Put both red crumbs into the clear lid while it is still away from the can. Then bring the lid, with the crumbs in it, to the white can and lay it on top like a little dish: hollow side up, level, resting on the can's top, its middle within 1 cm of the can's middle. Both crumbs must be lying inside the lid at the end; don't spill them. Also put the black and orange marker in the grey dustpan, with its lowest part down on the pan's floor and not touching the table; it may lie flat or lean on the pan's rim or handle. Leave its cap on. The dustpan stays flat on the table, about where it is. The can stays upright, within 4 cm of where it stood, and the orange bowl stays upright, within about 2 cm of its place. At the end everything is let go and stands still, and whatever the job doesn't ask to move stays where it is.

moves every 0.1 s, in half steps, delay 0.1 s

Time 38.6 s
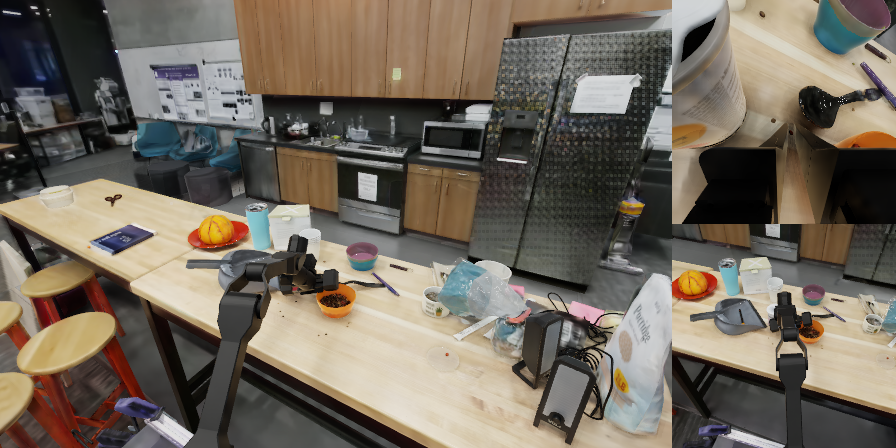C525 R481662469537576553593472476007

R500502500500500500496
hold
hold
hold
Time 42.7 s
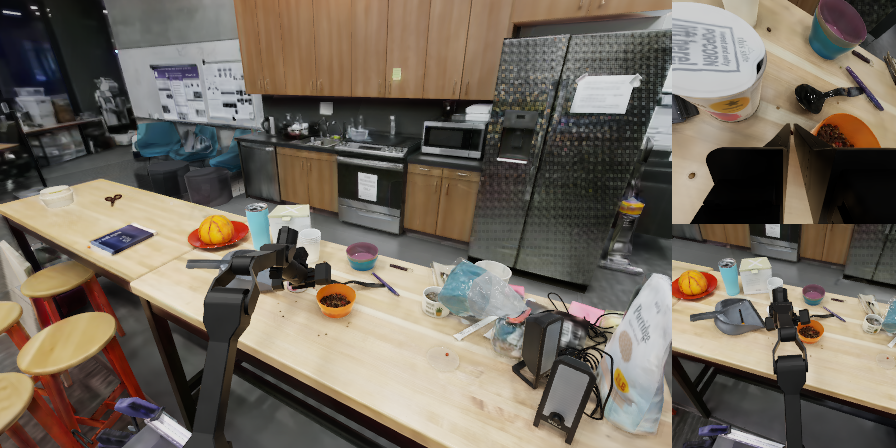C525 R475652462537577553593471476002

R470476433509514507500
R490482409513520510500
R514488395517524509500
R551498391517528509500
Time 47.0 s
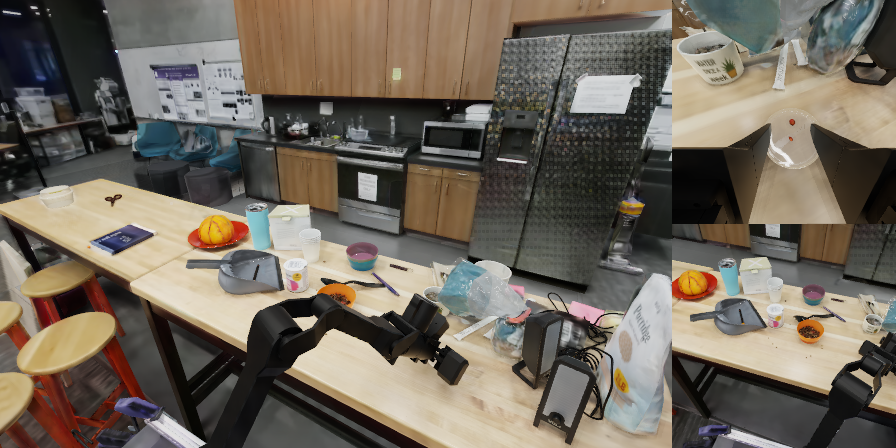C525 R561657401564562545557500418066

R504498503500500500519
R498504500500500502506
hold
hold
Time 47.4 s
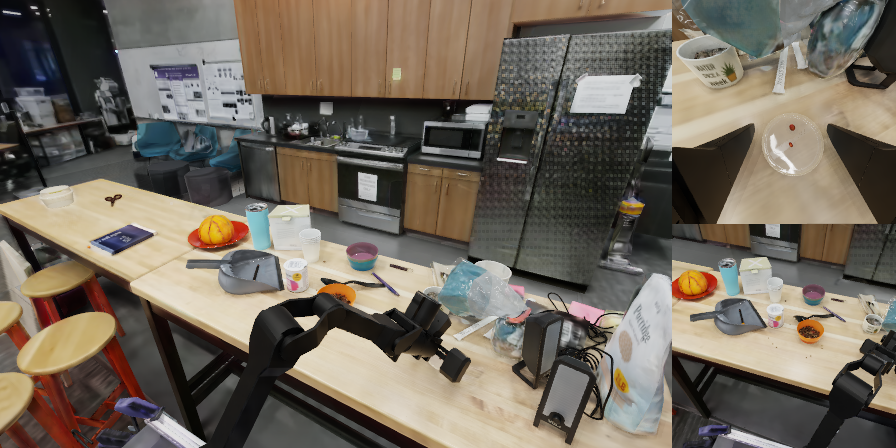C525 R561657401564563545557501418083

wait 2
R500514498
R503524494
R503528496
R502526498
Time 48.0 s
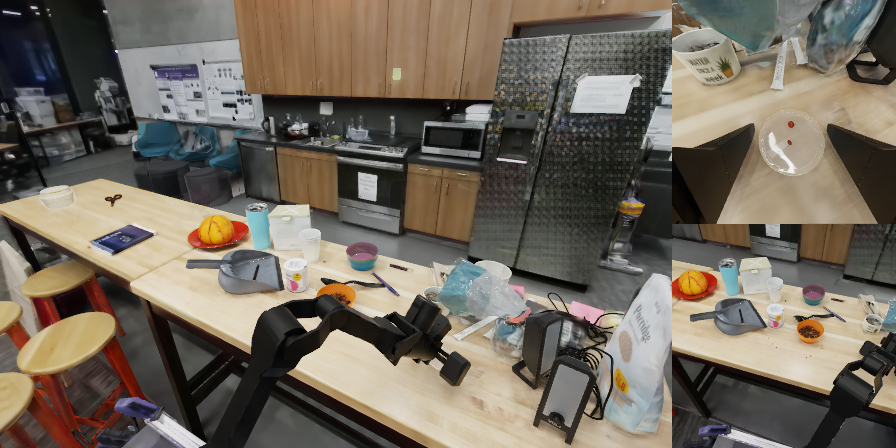C525 R561660400564563544556501417083

R500516500500500500495
R500506500500500500495
R498502500500500500495
R500500502500500500491
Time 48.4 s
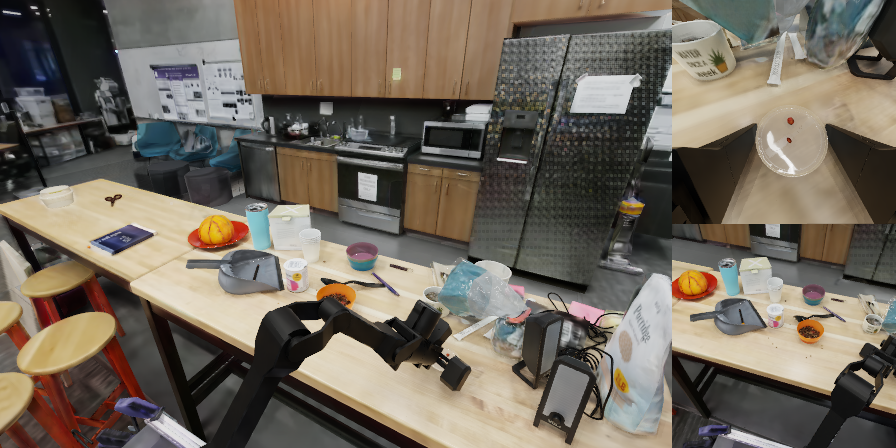C525 R562662400564562544556501417077

R498504502500500500495
R498502502500498500491
R498504500500500500491
R500502498500500500495
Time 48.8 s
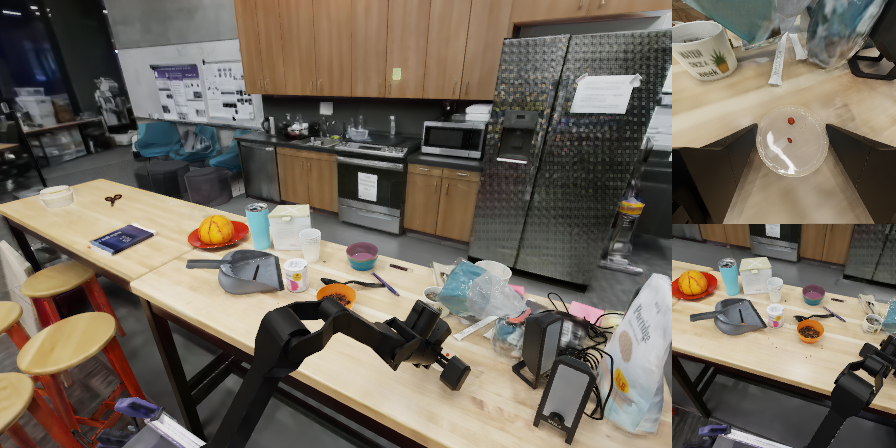C525 R561662400564562545556501417075

R500502500500500502491
R500500500500500500495
R500500500500500500495
R500496500500500500495
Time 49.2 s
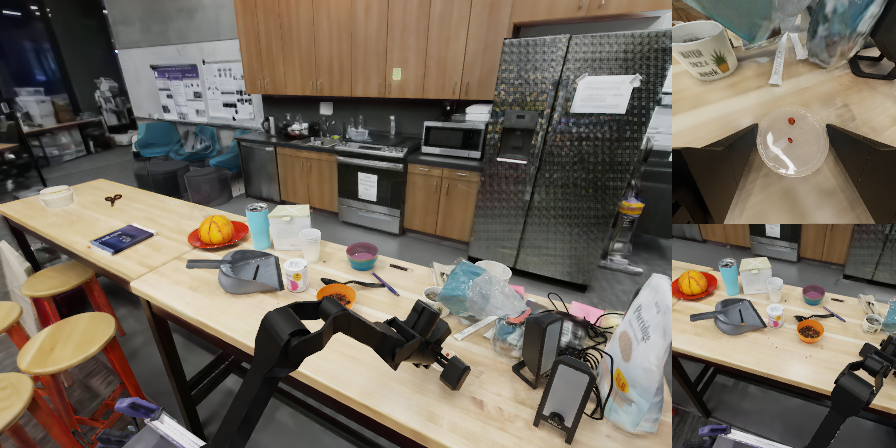C525 R561662400564562545556501417074

R500490500500500500505
R500478500
R500466500
R502466500
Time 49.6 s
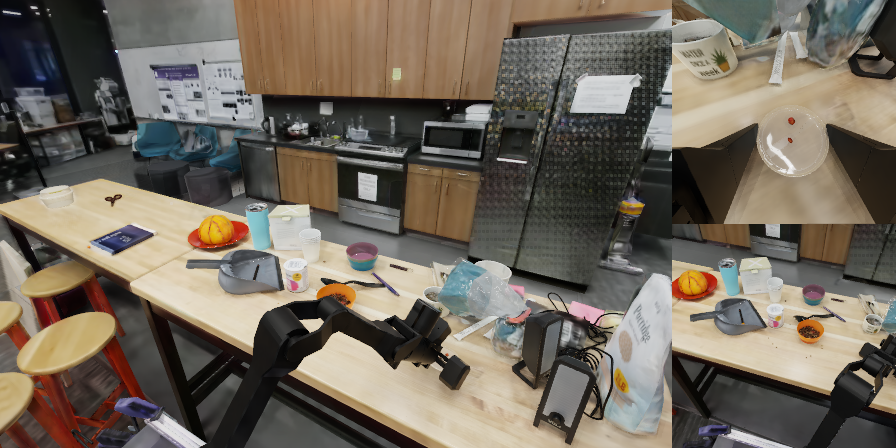C525 R561660400564563544556501417074

R502472500
R502488500
R502492502
R502492502
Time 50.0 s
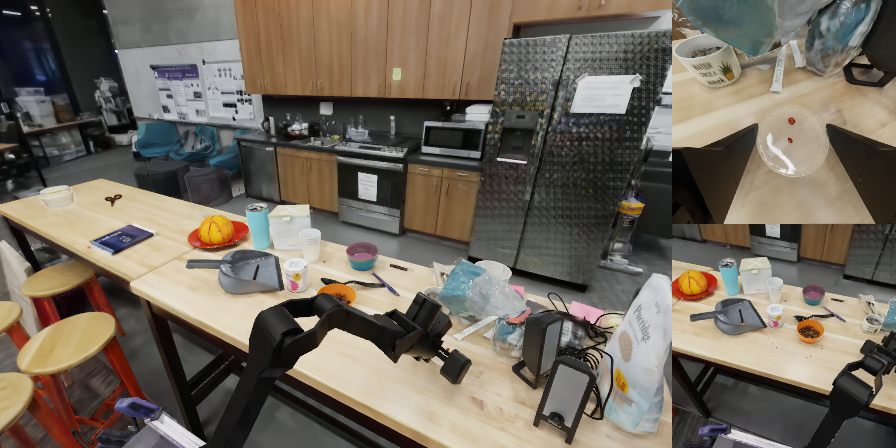C525 R561657400564563544556501417074

R502496500
R502494500
R502494500
R500494500
R502496500
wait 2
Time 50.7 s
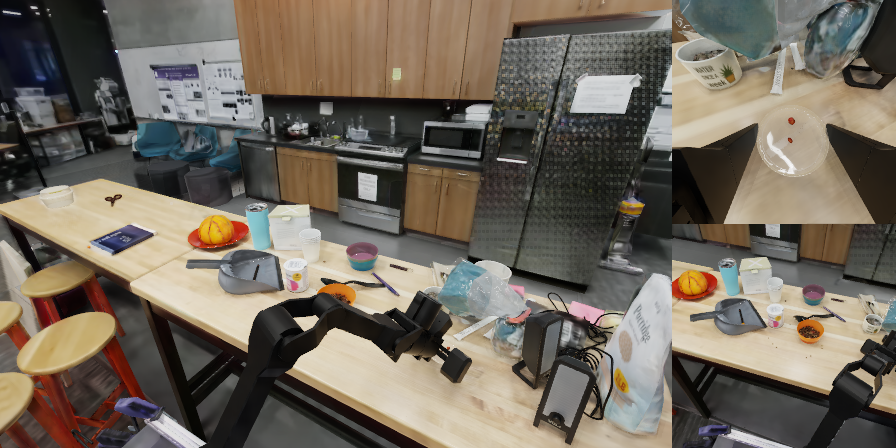C525 R561656400564563544556501417074

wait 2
R490496502
R481490503500498500500
R458478508500494500500
R439468513500492500500
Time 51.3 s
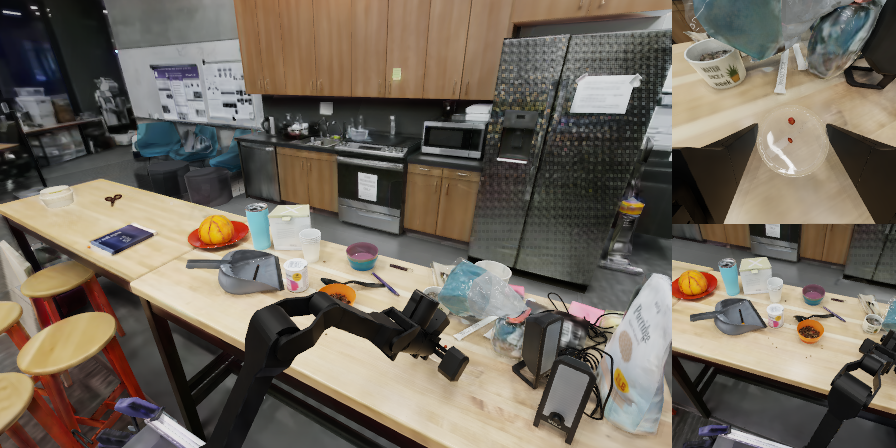C525 R557654401563563546558501419074

R412454519500488500500
R395446522500486500500
R379444524500484502500
R372444527500484500500
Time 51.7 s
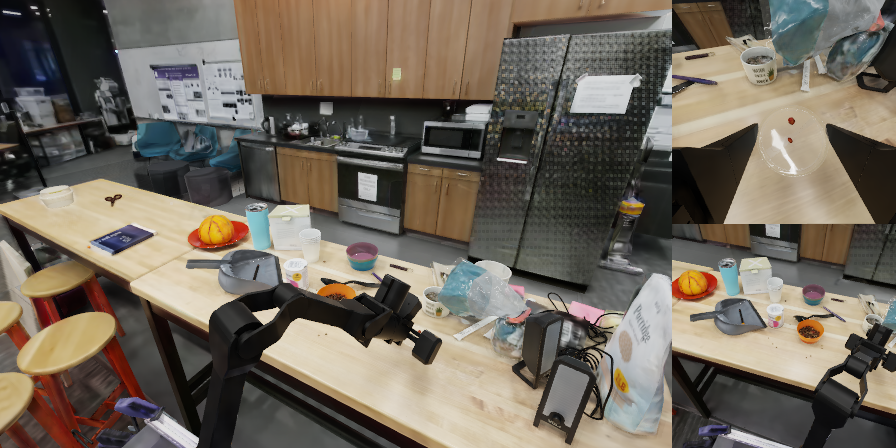C525 R538643405558562552566501425074

R368454528500482500500
R368458530500482500500
R367470536498478502500
R366476542498476502500
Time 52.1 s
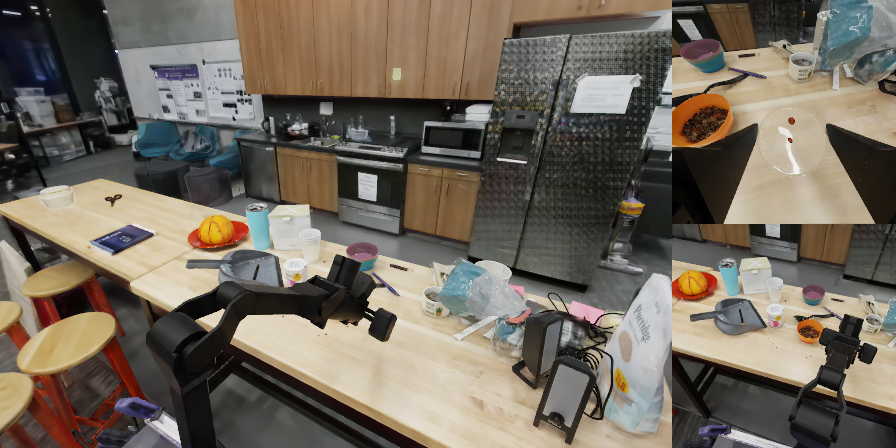C525 R511634412551563559575500434074

R371484551500472500500
R374490555502472500500
R382498567500470500500
R387502575500468500500
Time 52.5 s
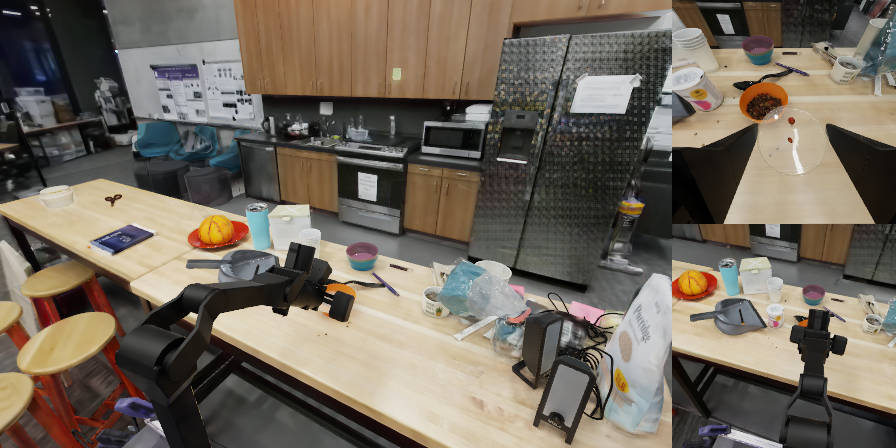C525 R485631423538563568587501451074

R399506591500468500500
R407512601500470500500
R426510614500472498500
R438510622500474498500
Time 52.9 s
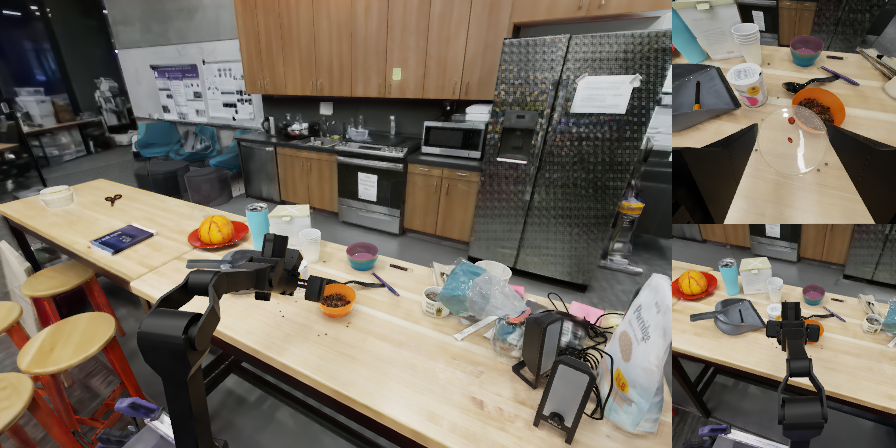C525 R467634443523563574595501470074

R459508621502478500500
R472506617502482500500
R488506605500486498500
R495502596500490498500
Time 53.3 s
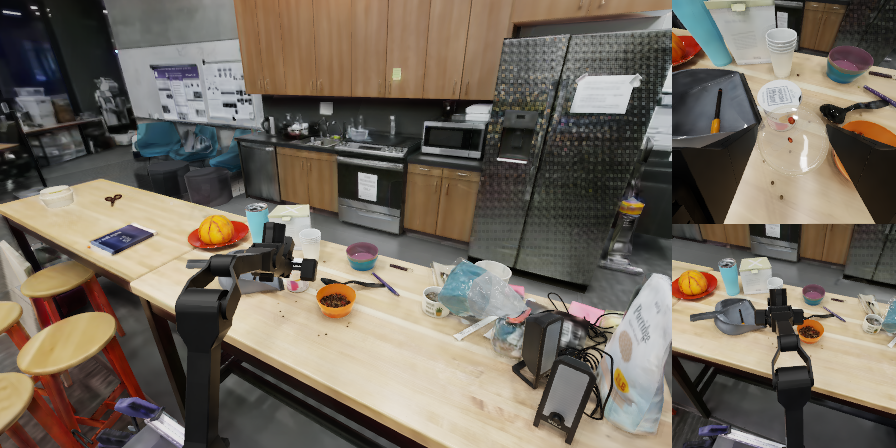C525 R461637466513562577599501483074

R502502575500492500500
R503504559500494500500
R504504539
R502508525
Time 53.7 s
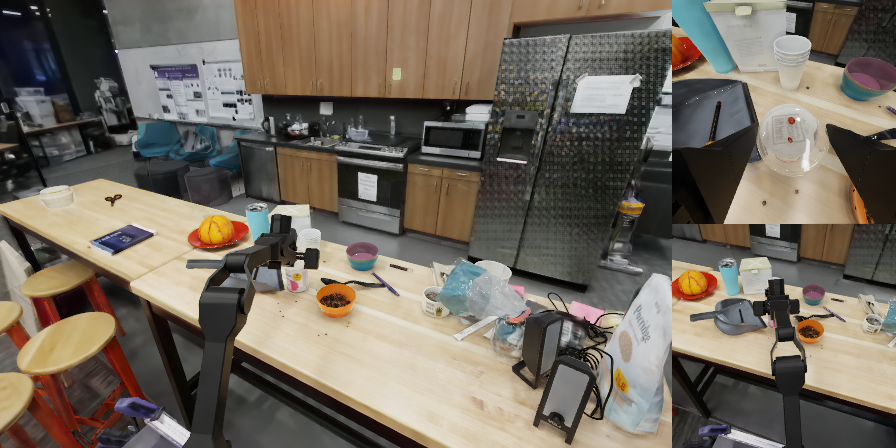C525 R461638479510562578599501487074

R500504510
hold
hold
hold
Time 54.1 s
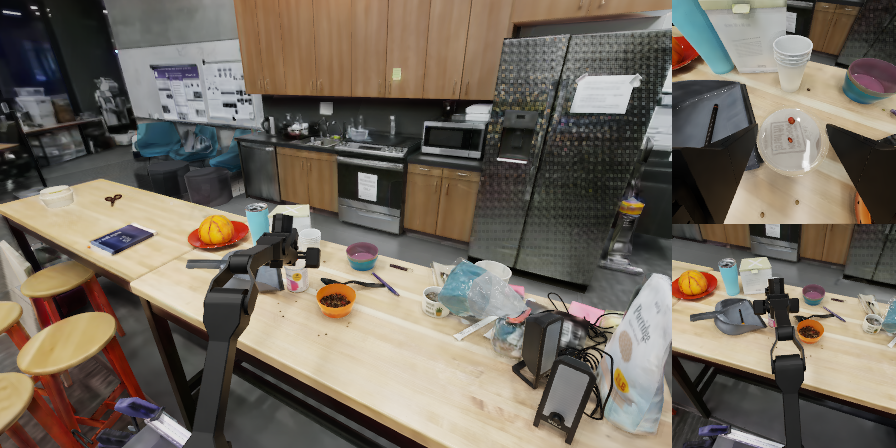C525 R461639480510563577599501487074

R498506502500498500490
R497512504
R502510502500498500514
R500504500500500500513
R502502498500500500510
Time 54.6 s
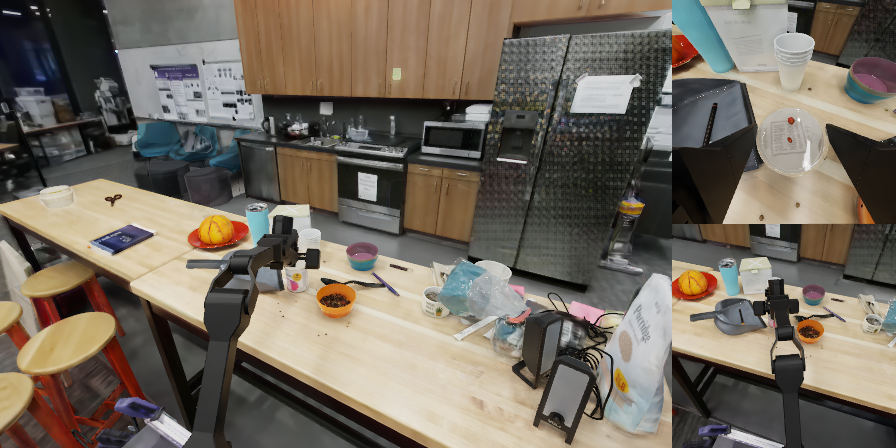C525 R461640480509562578599501488086

hold
hold
hold
R501492496
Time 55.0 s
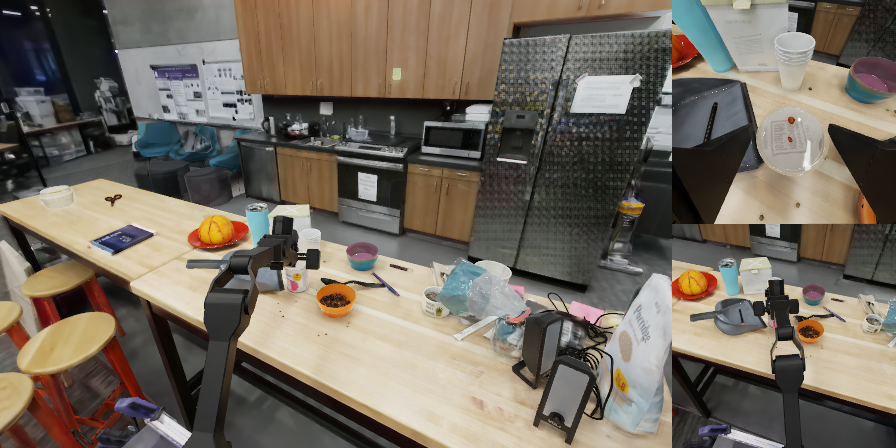C525 R461640480509562578599501488086

R500482490
R496460471
R495444457
R493444444
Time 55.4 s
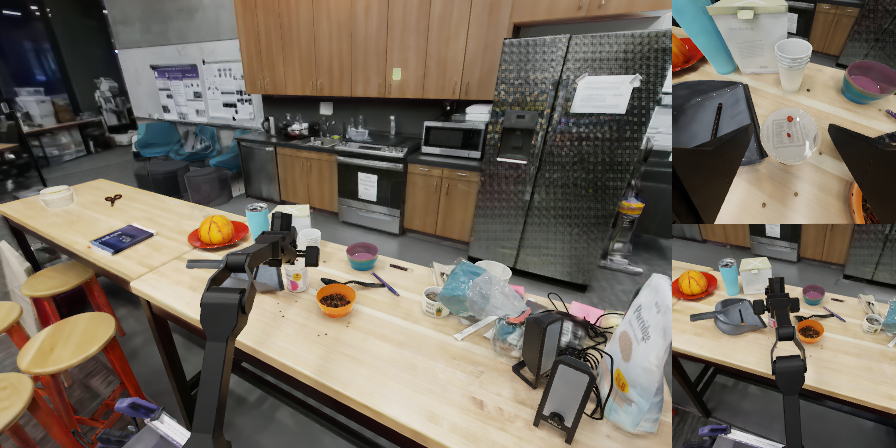C525 R460633475509562578599501488086

R493450438
R493468452
R497480469
R498492486
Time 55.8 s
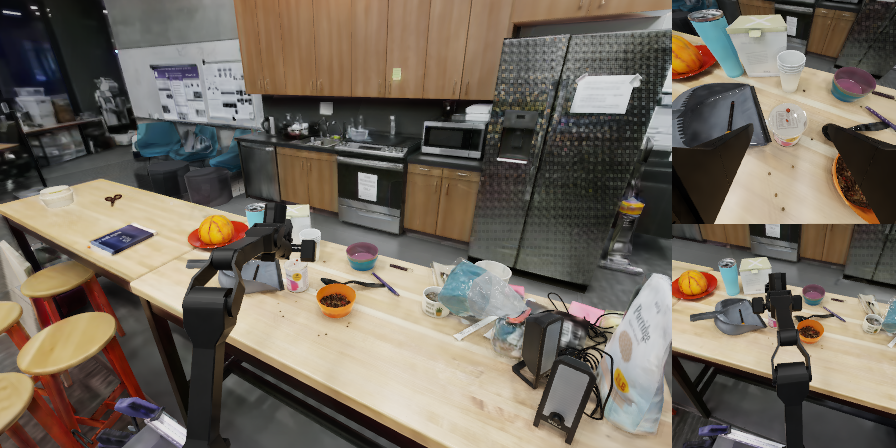C525 R459625466509562578599501488086

R501498496
hold
hold
hold
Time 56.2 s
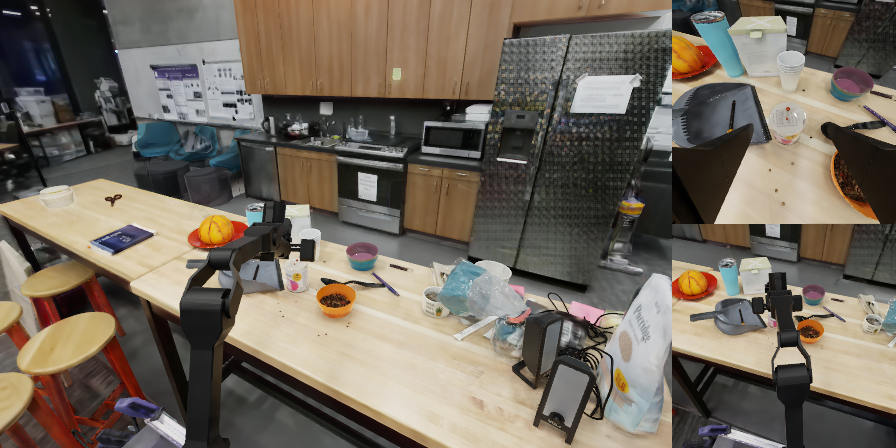C525 R459624466509562578599501488086

hold
hold
hold
hold
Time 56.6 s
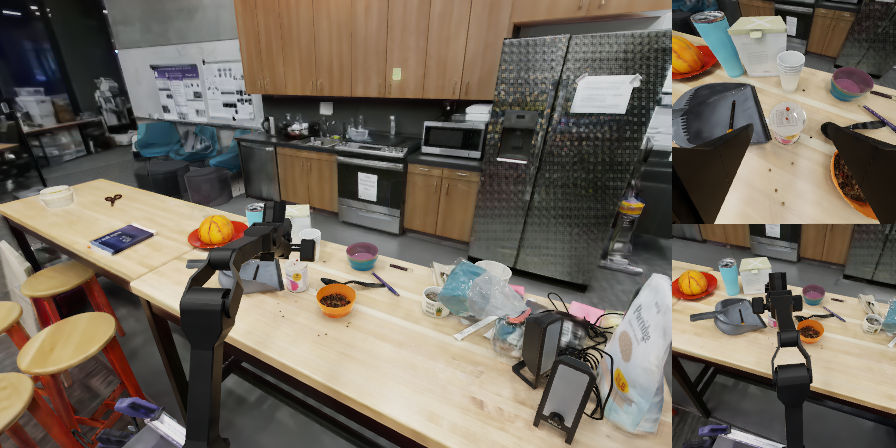C525 R459624466509562578599501488086

hold
hold
hold
hold
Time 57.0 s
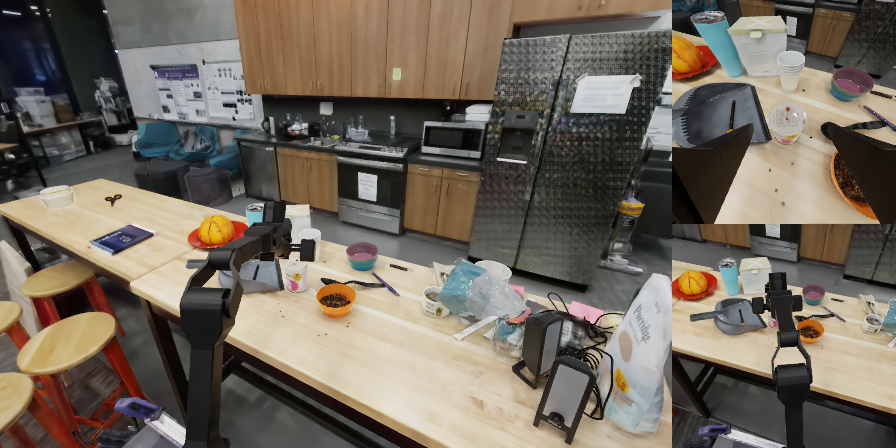C525 R459624466509562578599501488086

hold
hold
hold
